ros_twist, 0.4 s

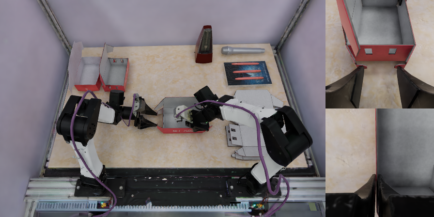R 242 -84 48, 0 53 -85, 100 0 0, 2. L 294 92 49, 0 -98 -19, -100 0 1, 50. Camera -165 19 969, 49 3 -87, 0 -100 -4

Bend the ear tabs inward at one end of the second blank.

right_twist: {linear: {x: 0.000, y: 0.000, z: 0.000}, angular: {x: 0.00, y: 0.00, z: 0.00}}
right_gripper: {position: 0.000}
left_twist: {linear: {x: 0.001, y: -0.006, z: -0.001}, angular: {x: 0.00, y: 0.00, z: 0.00}}
left_gripper: {position: 0.049}
